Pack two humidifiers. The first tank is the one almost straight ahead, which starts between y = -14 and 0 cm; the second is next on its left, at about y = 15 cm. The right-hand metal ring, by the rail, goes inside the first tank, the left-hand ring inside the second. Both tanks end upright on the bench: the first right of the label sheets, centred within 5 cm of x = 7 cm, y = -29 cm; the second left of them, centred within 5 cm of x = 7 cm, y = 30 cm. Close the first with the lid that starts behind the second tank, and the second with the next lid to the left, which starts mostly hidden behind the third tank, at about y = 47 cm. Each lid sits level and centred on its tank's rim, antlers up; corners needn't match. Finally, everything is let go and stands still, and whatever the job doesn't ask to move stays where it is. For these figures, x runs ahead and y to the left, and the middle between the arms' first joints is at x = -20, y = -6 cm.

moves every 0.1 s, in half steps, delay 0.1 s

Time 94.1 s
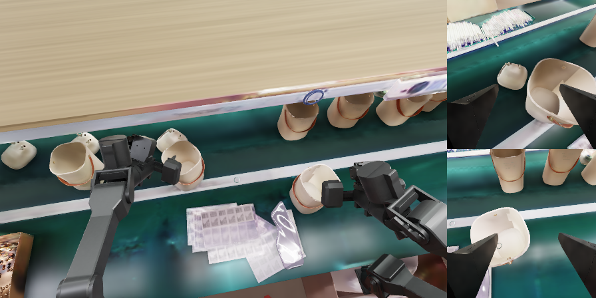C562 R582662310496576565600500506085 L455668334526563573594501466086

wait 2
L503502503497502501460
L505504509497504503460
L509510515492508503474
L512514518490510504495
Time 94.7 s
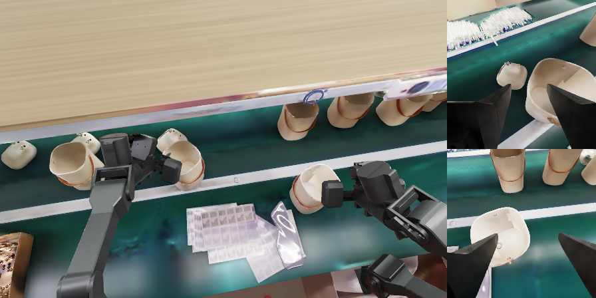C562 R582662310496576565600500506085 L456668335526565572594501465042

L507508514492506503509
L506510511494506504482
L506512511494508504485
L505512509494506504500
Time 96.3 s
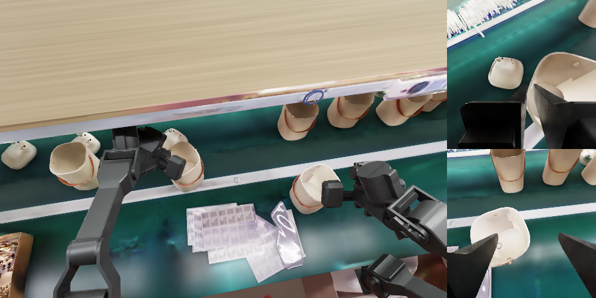C562 R582662310496576565600500506085 L458675339530574560589501454007

L500504500498500499494
L500496500
L500484500
L500476500
L500466500
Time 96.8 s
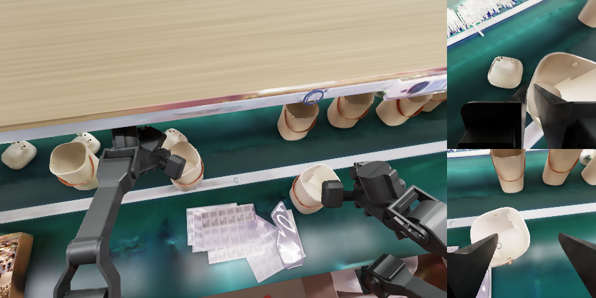C562 R582662310496576565600500506085 L458674339530575559589500454006

L500476500
L500488500
L500496500
L500494500
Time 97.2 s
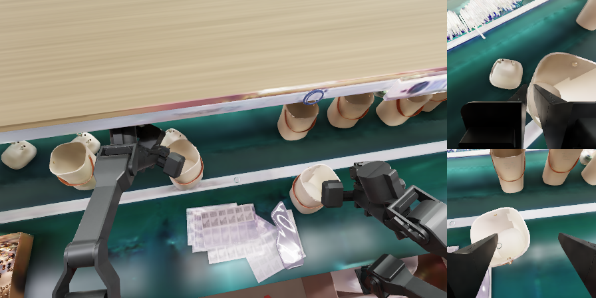C562 R582662310496576565600500506085 L458671339530575559589500454006

L499494502
L499494502
L499496502
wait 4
R486498503498498504500
R445492507492492510500
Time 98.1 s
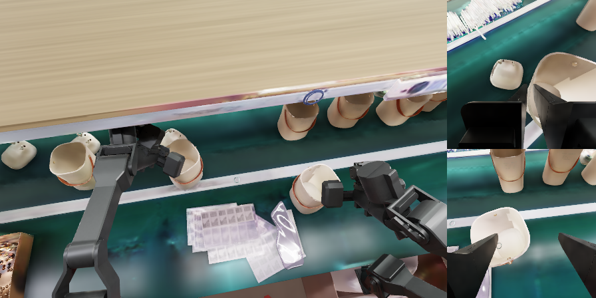C562 R582662310496576565600500506085 L458671339530574560589500455006

R397488507485484515500
R364488504479482519500
R353496493475482518500
R369502487477484514500
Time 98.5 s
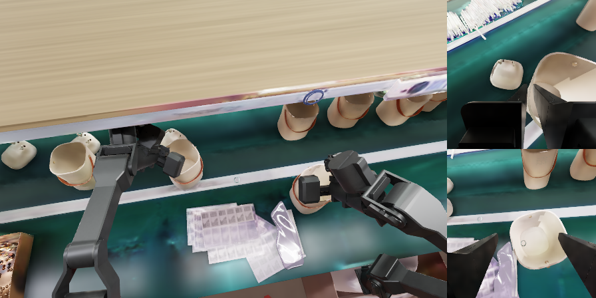C562 R561661311482582554598511515085 L458671339530574560589500455006

R412504487484488508500
R463502495491496505500
R492500499
hold
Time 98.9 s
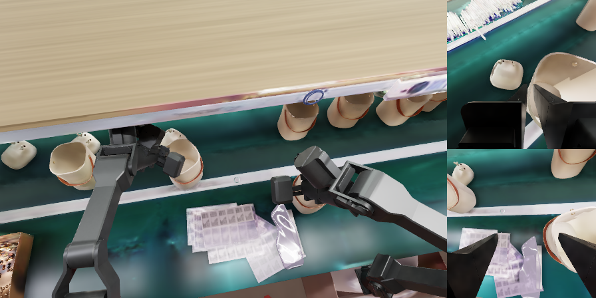C562 R546662309475586545596518520085 L458671339530574560589500454006

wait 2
R497500501
R489502506497500497500
R477506514493500495500
R466510520489500495500
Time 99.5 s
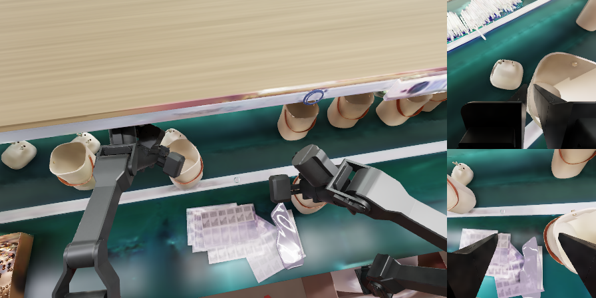C562 R545662310476587544597517519085 L458671339530574560589500454006

R457516525485502494500
R449524529482502492500
R441532532480502490500
R440544536480502490500
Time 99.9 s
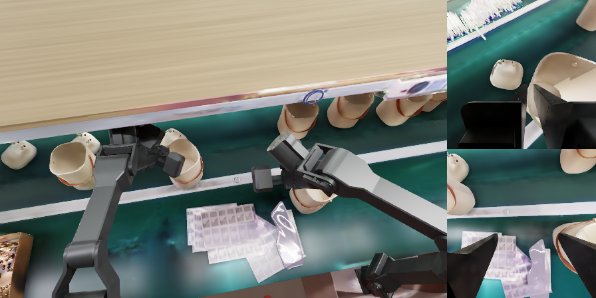C562 R536666315481592534598514516085 L458671339530574560589500454006

R438554535479502489500
R441564534476504490500
R444570531476504490500
R449576529479504489500
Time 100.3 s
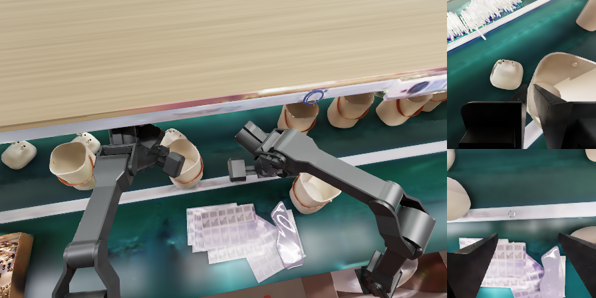C562 R524677322489597520599508512085 L458671339530574560589500454006

R456578523480504490500
R463576517482504490500
R470570514484504491500
R477560508485504494500
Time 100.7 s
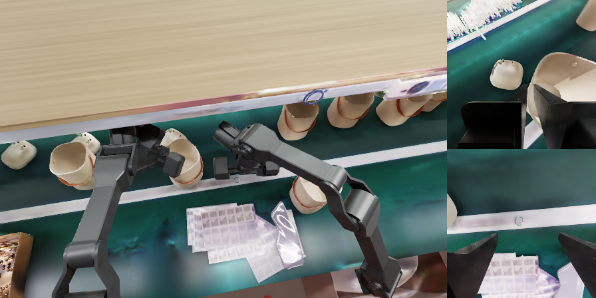C562 R515693326497600507600502509085 L458671339530574560589500454006

R484546506491502496500
R492526503494502498500
R497510501
hold
